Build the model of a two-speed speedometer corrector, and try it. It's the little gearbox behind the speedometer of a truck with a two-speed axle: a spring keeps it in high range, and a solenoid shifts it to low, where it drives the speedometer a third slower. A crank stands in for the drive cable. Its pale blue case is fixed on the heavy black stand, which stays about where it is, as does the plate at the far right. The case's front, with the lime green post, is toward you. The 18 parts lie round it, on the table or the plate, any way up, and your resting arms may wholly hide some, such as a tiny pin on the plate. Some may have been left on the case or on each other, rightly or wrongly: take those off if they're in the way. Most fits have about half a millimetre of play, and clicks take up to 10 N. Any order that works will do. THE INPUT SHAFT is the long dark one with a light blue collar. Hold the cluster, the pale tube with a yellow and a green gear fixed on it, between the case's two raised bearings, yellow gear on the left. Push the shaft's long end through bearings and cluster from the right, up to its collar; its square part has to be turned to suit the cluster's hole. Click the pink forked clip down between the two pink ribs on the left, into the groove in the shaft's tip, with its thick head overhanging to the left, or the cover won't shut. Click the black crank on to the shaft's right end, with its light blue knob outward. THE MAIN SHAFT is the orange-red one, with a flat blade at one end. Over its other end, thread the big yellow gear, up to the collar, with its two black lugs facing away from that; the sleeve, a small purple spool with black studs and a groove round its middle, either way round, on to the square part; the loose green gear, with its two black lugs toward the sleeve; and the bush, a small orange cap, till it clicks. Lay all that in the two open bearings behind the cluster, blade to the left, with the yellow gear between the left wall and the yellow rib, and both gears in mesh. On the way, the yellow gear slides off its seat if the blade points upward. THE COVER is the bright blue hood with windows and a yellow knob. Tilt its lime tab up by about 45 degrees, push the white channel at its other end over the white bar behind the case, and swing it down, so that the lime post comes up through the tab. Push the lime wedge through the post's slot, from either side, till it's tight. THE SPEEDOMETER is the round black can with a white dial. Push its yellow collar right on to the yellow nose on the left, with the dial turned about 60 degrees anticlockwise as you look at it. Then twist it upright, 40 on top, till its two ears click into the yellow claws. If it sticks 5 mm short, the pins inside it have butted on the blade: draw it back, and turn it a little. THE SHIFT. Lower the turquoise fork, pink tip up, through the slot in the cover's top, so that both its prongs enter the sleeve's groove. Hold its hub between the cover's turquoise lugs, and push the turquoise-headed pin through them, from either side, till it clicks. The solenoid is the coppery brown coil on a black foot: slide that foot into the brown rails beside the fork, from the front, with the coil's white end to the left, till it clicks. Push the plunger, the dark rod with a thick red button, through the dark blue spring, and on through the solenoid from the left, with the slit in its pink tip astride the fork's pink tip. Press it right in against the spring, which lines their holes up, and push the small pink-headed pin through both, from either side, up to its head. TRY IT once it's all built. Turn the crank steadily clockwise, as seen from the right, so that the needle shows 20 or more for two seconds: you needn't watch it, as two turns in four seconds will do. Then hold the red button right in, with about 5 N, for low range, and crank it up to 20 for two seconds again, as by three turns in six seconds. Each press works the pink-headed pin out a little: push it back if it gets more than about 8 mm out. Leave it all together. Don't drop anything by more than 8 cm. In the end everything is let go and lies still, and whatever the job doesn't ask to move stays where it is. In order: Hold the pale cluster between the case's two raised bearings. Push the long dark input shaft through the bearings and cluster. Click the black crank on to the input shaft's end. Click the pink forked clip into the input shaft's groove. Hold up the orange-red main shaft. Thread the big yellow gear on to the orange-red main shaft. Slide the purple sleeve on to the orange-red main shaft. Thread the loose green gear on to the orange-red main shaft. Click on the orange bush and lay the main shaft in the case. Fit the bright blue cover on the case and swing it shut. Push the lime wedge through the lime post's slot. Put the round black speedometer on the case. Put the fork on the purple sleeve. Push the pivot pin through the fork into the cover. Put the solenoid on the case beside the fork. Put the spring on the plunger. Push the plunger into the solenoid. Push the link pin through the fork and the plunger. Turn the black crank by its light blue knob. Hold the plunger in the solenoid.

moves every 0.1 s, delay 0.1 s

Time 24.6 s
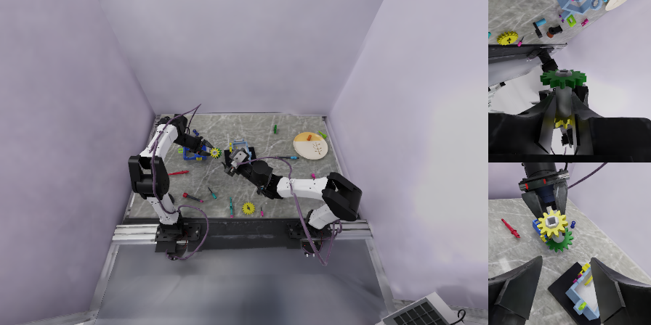C557 R482672374424505565558460571059 L471676382579561501541446574020

R551531510494504465471 L502502499521521504490
R551527509493502466500 L502502499521521504490
R538521504494500474500 L501501499516517503490
R538520503493498476500 L502501499516516503490
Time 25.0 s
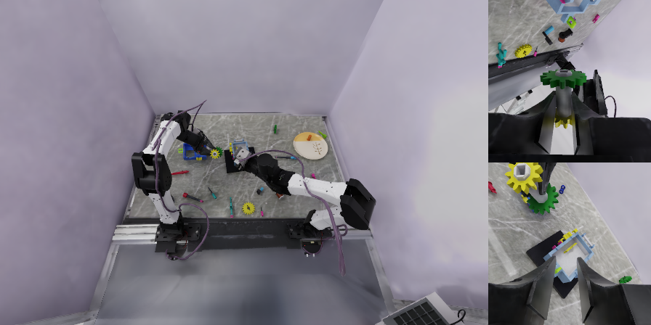C557 R498678380434530569548445569031 L471677382577564498555436553020

R538520504492496477500 L502501499515516503490
R537517505492496480500 L502500499514515503490
R540514506491496481500 L502500500514515503490
R539514504490494482500 L502501500514515503490
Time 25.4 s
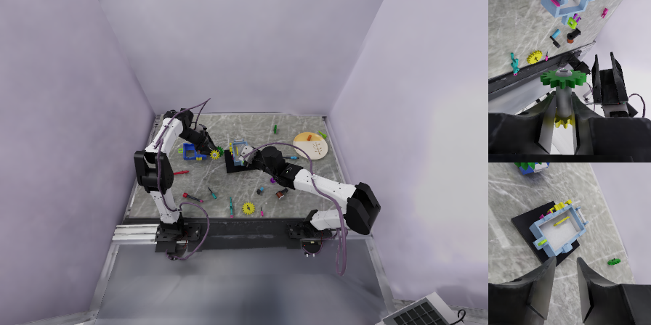C557 R509682383441544568539442571031 L472678382575566496562432540020

R541515504489494482500 L502501500514515503490
R543516506488493483500 L503501500514515502490
R542518505487492484500 L502500501514515502490
R541519505486492485500 L502500501514516502490
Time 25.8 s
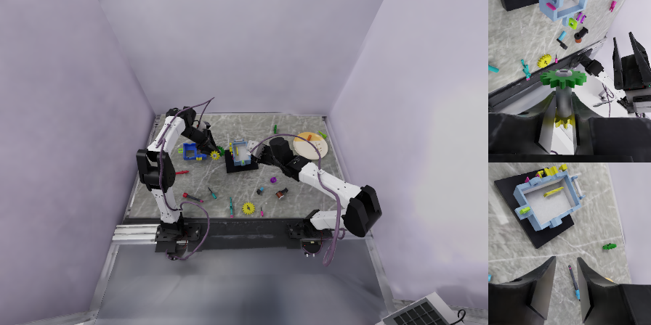C557 R524684390449559563529442576031 L472678383573568494567429522020

R528519500487492488500 L502500501512512502490
R526523499486491489500 L502500500511513502490
R528524500485491491500 L502500499511513502490
R535524505484491491500 L502500501513514502490
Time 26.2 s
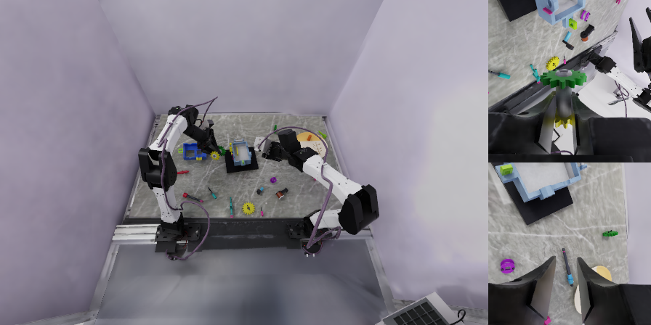C557 R533688392453568557520446582031 L473679383572569493570429509020

R529519503486493493500 L502500501511512502490
R526520501485492495500 L502500501511512502490
R525521499484491496500 L502500502511513502490
R531522503482491497500 L502500502512514502490
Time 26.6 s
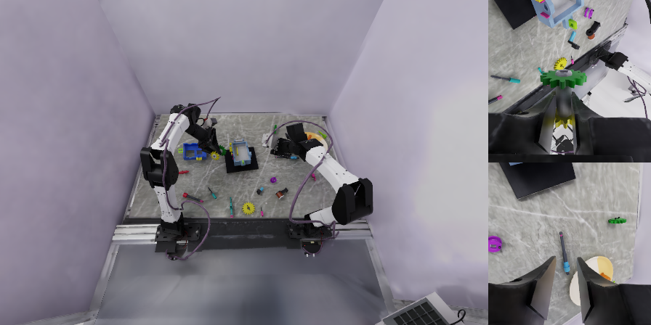C557 R543691397458576549515453587031 L473680384570571492571430496020

R527520500485493498500 L502500501510512501490
R525521498484492499500 L502500500510512501490
R523522496483491501500 L502500501511513501490
R528523501481491502500 L502500502513515502490
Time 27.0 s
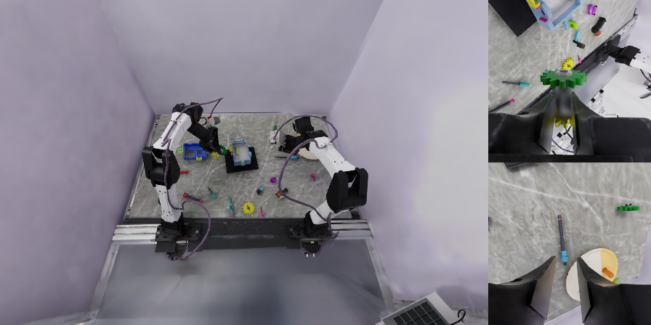C557 R554695402460583539511462592031 L473680384568572491570431483020

R523521498484493503500 L502499502511512501490
R522523495483493505500 L502500501511513502490
R519523493482493507500 L502500501511513501490
R523523499480493509500 L502500503512515502490
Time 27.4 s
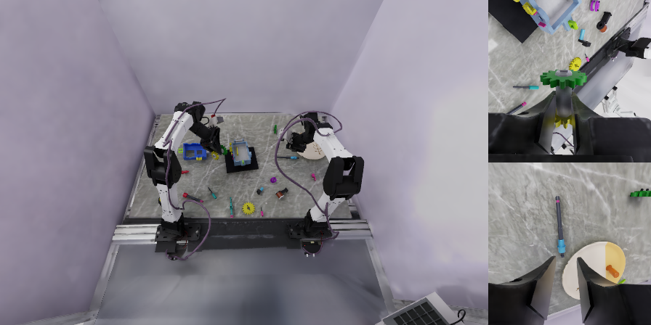C557 R565701408460587528508473596031 L474681385566574490568435467020

R519521495483495509500 L502500502510512501490
R517524491482495512500 L502500502510513501490
R511523487482495514500 L501500501510513501490
R510522491482496516500 L502500501511514501490
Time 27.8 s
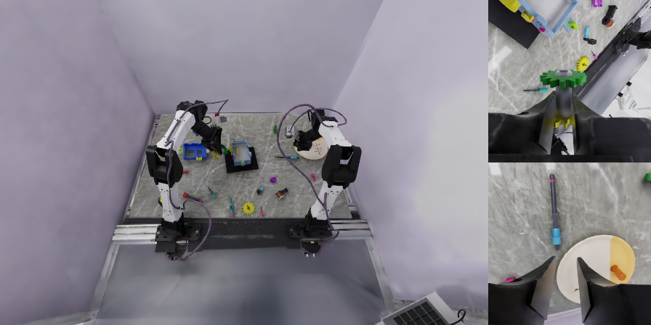C557 R573707412456588519507482598031 L474681386565575489565438456020

R507520489484497515500 L502499501510512501490
R501519483485498514500 L502499501510513501490
R493515481488498512500 L502499502510513501490
R489513484490498512500 L502499502510513501490
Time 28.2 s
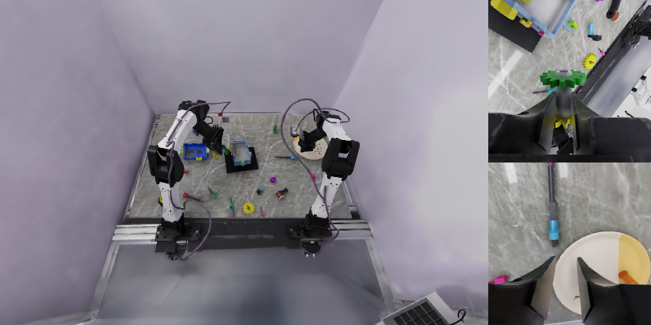C557 R579714414450586511506491599031 L475682386563577488559443443020

R489512485491499511500 L502500501508511502490
R491512486491500510500 L501499500507510501490
R492508486492500509500 L502499502510513501490
R491504486492501509500 L502500502513518501490
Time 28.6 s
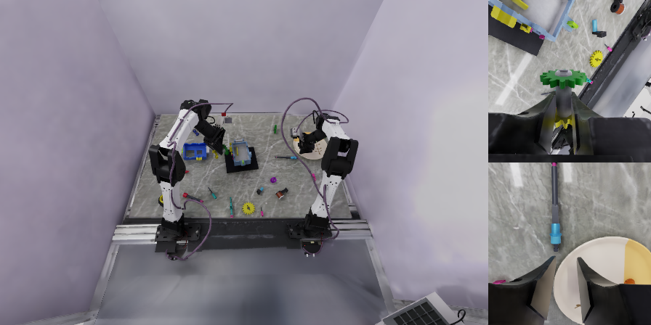C557 R578716413448585508506494600031 L475682387562578488555446436020

R491502486493501508500 L503500503516522502490
R491501486493501508500 L503501503517524502490
R491502486493501508500 L502501503517525502490
R491502486493501508500 L501501503517525501490
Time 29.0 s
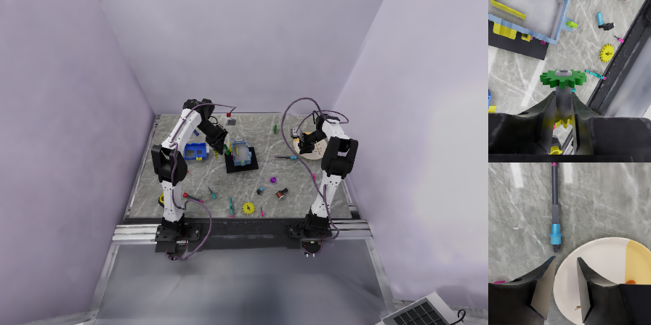C557 R578716413447585508506494600031 L476683388558580486541456420020

R492502486493501507500 L501500503517526501490
R494503488493500505500 L501500503517526501490
R496502491495500503500 L501499502513520501490
R498501494497500501500 L500499501509513501490
